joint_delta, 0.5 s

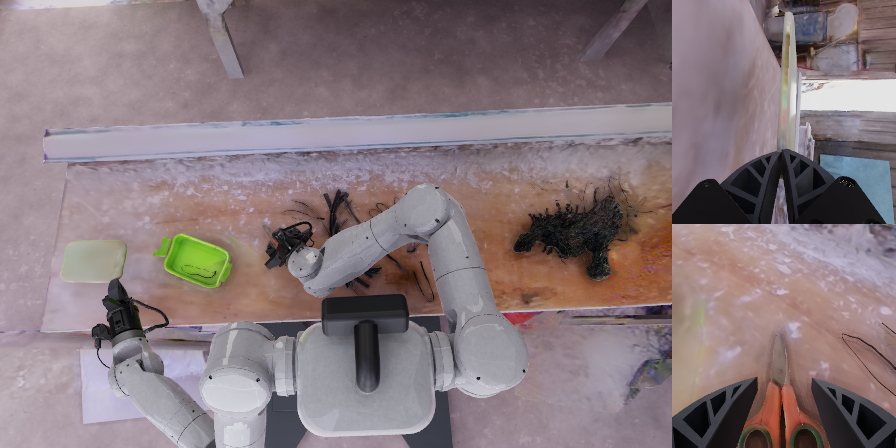R joints -11 -95 -37 -95 117 -11 -54, 341 197 22, 56 44 -70, 62 -78 0, 42. L joints 132 -82 -144 -100 -123 26 2, 225 609 96, 88 41 -25, 22 10 97, 8. Camera -10 32 1239, 31 0 -95, -4 -100 -2

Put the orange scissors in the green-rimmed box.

R487489492516497499501458 L500500500500500500500492
